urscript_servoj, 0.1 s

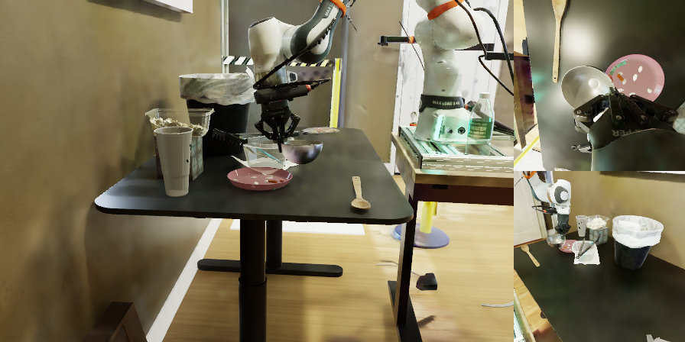R joints 25 30 5 -117 -1 137 103, 473 282 106, -16 -5 -99, 94 28 -17, 4. Camera 328 1552 388, 16 -95 -27, -99 -17 0
servoj([0.4292, 0.5188, 0.0941, -2.0457, -0.0142, 2.3903, 1.8008])
rq_move(242)

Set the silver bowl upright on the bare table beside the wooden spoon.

servoj([0.4388, 0.4145, 0.0845, -2.2418, 0.0620, 2.5077, 1.9675])
rq_move(254)
